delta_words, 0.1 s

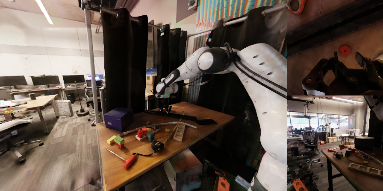R 189 407 867, 0 100 0, 67 0 -74, 50. Camera 457, -1 24 97, 100 3 0

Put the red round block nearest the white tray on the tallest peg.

R left 1 up 1 near 1 tipaway 0
